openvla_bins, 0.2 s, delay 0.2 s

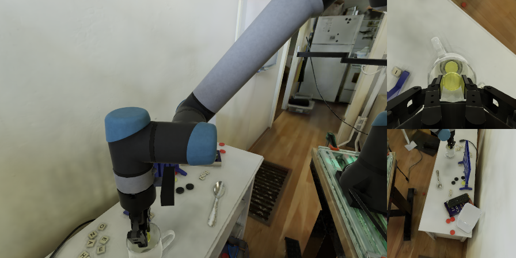R -118 247 445, -1 91 42, 7 42 -91, 29. Camera 525, 1 -91 -42

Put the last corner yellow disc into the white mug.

128 128 128 128 128 128 131
